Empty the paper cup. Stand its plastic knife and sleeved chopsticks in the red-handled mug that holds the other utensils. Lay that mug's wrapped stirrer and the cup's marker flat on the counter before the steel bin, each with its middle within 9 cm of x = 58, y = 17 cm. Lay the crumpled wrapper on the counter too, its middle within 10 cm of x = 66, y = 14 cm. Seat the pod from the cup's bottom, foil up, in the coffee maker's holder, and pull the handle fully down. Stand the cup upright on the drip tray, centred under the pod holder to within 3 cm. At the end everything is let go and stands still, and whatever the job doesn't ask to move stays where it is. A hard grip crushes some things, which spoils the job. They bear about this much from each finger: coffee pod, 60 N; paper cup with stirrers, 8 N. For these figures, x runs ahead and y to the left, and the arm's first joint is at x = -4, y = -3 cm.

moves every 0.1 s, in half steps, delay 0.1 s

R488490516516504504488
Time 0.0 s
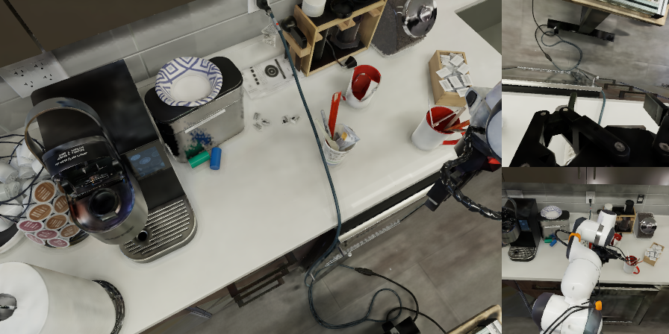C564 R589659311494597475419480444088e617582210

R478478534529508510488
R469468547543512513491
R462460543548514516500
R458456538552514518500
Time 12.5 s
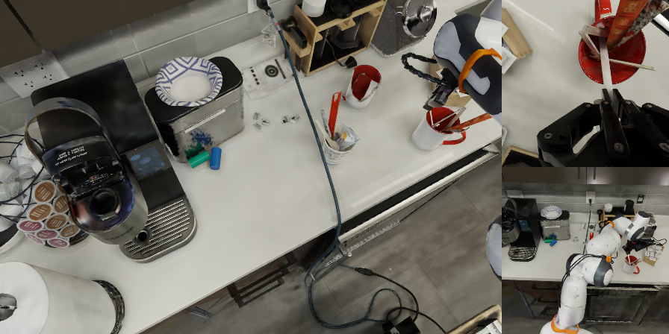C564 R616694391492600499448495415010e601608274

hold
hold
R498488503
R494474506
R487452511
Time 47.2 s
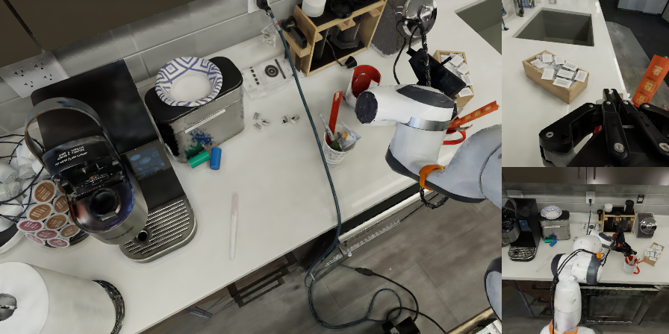C564 R629687392583542538546489412005e592601264

R498496503
hold
hold
hold
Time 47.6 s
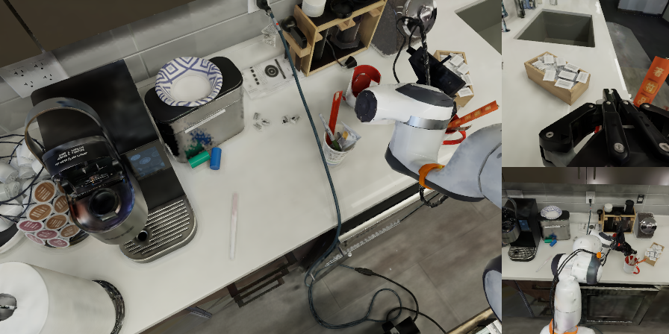C564 R629687393583541538546489412005e592601264

hold
hold
R498500499500500500518
R498500499500500500518
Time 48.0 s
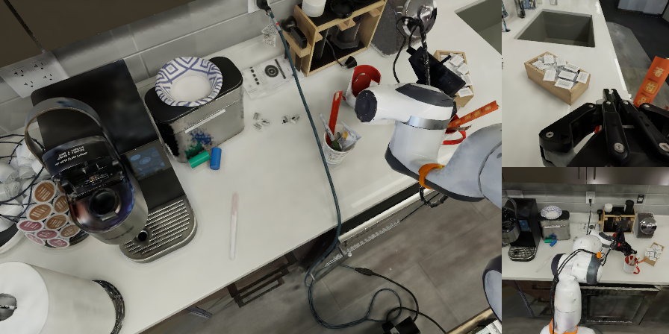C564 R629687393583541538546489412005e592601264

R498500499500500500517
R499500497500500500508
hold
hold
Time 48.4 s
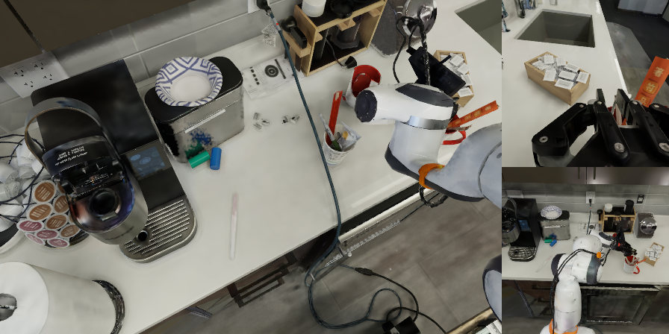C564 R629686393583541538546489412023e592601264

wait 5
R477466484499502502500
R454434471501504503500
R445428459503514515507
R444436445505524528507
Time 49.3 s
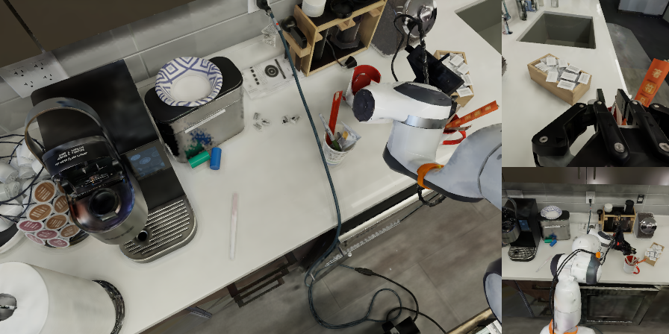C564 R626683392583541539546491412024e592600263

R451454437507530536512
R457468434505534540507
R455478433507536541516
R449480436508536542511
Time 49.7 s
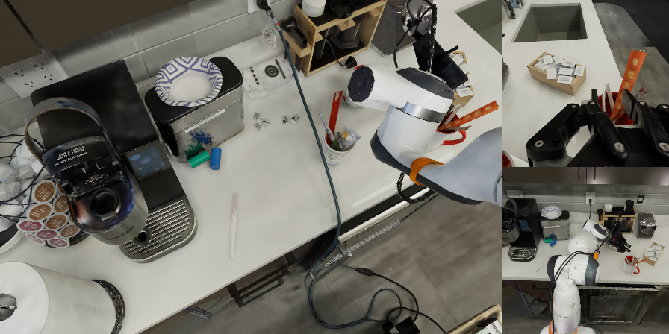C564 R619677386579553530535502406038e592596258

R439480442510538543508
R434480446510538543500
R436480454510538543500
R441482462510538543500
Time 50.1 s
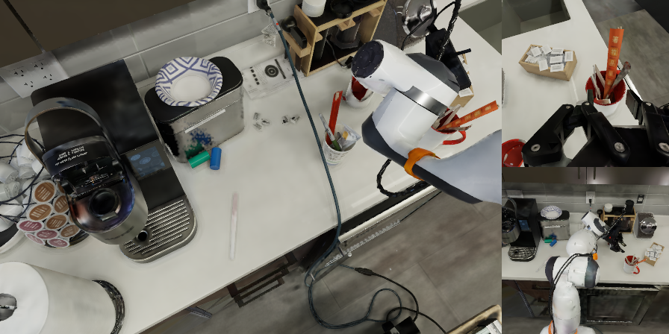C564 R612675380573565522519512403048e593594255

R444484465510538543500
R444486468508538542500
R441484471508536542500
R440484472509536544500
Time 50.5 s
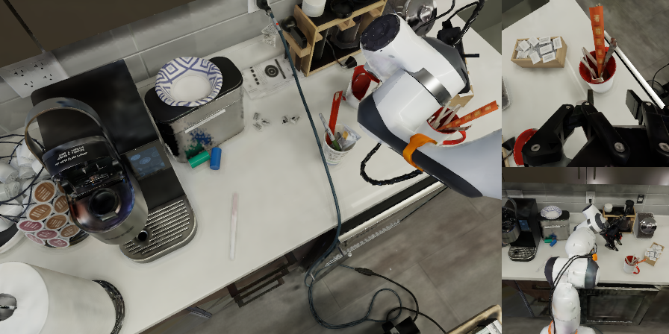C564 R602673377560579515496521402048e594593254

R437482473509536544500
R434480474509538544500
R433480476509538544500
R431480476507536543500
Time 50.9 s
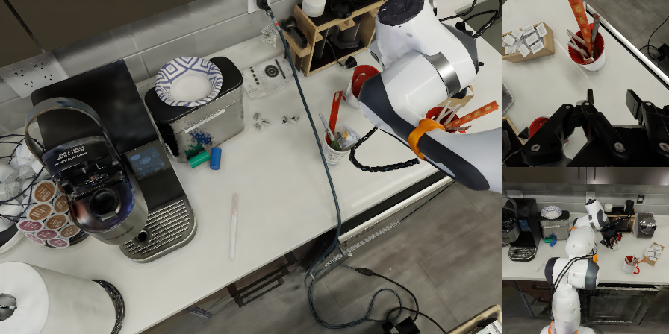C564 R594671375545589511474525407048e595592252

R432480477507536543500
R433482480509536544500
R435482486511536545500
R434482490511534545500
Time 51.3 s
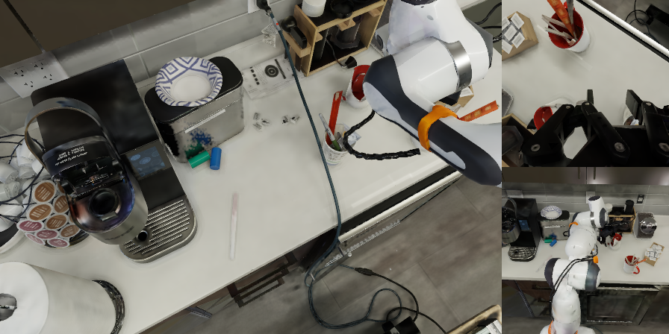C564 R586669373530595509456523413048e596592251

R424482491511534545500
R414480492511534545500
R405480496514534545500
R403480500514534545500
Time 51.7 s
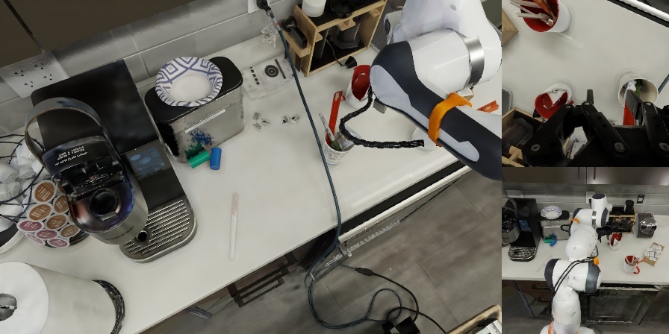C564 R575666375510599512435516426048e597591250

R430486494509524533500
R438488495507522532500
R444488498506520529500
R443488499506520529500
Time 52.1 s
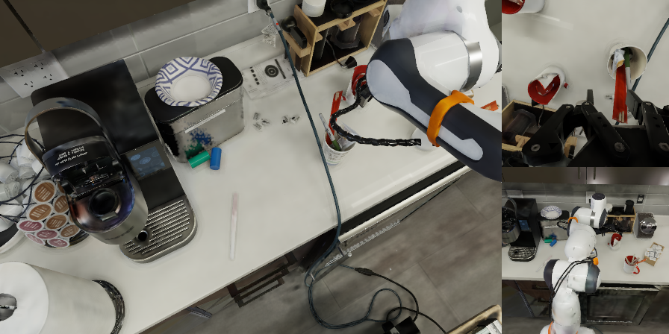C564 R564665377497598518424509436048e597590249

R456490496503514523500
R462492494504512521500
R465492494502512520500
R466492492503510518500
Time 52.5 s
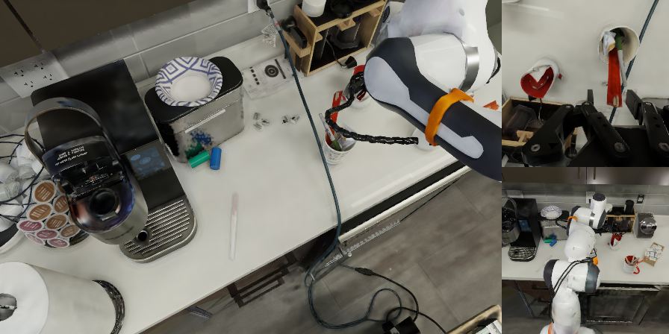C564 R558664379489597521418503443048e597590249

R468492491502510517500
R471492490503508515500
R471492490503508515500
R471494490503508515500
